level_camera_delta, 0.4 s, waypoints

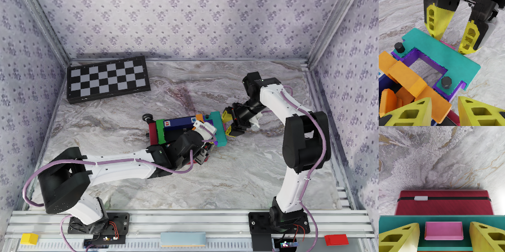R 137 854 496, -56 83 -9, 16 0 -99, 45. L 55 811 417, 53 55 64, 76 2 -65, 21. Camera 953, 0 86 50, 100 0 0

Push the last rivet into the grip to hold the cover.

R500500500500500500500 L506490503502500496499
